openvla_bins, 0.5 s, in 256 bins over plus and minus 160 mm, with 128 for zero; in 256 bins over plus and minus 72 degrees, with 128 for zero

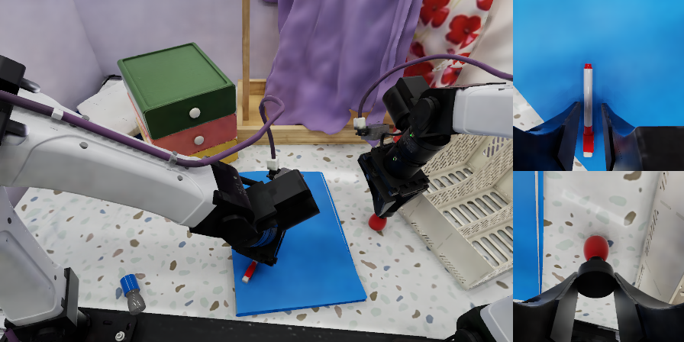R 255 67 613, -10 51 86, 93 -25 26, 39. L 11 144 581, 21 21 95, 91 32 -27, 25. Camera 568, 2 -66 -75

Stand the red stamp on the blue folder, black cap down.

127 104 110 131 128 128 82 128 128 128 128 128 128 76
